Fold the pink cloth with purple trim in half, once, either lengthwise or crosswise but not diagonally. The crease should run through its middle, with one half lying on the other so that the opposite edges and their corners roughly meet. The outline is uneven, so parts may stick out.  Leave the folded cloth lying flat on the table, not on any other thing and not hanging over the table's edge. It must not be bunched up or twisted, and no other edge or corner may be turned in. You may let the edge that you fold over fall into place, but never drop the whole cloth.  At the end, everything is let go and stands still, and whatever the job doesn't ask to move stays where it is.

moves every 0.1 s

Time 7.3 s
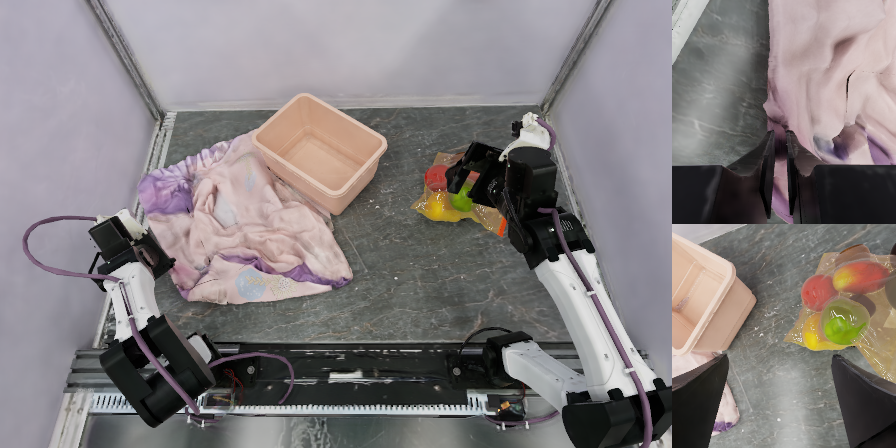C562 R565670366489545589593536493085 L397719345481581556582481554009

L480436513498505510500
L478439513497505510500
L477443513496506510500
L475444514495507511500
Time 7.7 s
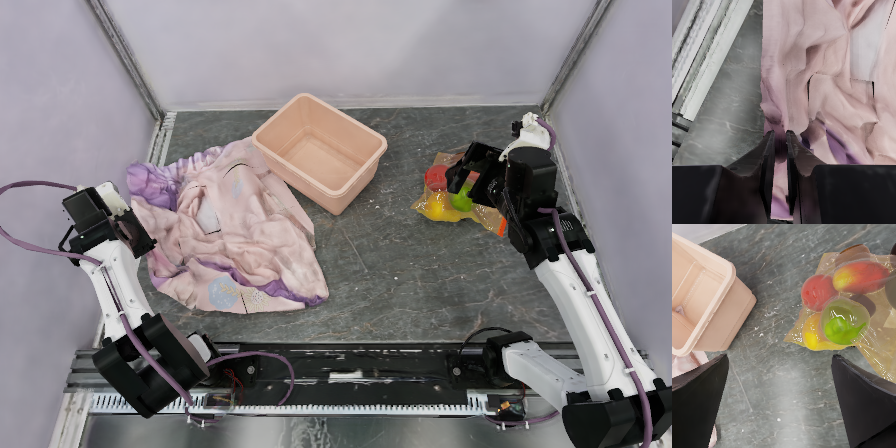C562 R565670366489545589593536493085 L392702348479581554586490549009

L473443515496509512500
L472446514496510513500
L473450513497511513500
L480465509499508510500
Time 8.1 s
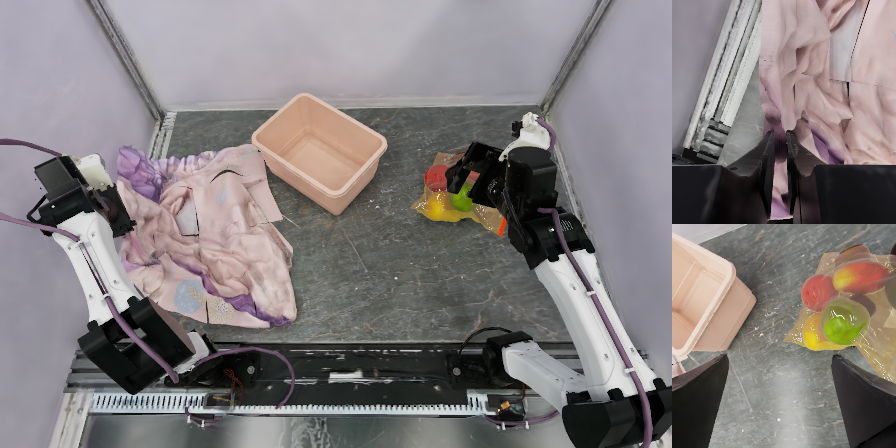C562 R565670366489545589593536493085 L386689352477582552592501539009

L486477506500505507500
L489486504502501505500
L490487506503499504500
L489486508505499504500
